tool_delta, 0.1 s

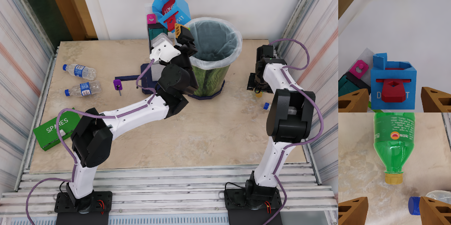R 382 870 607, 27 92 28, 94 -18 -30, 50. L 2 535 578, -27 -23 93, 73 -68 4, 48. Camera 967, 0 87 49, 100 1 0

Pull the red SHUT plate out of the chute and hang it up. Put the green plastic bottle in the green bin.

R501503508500497502499 L485498499501497505499
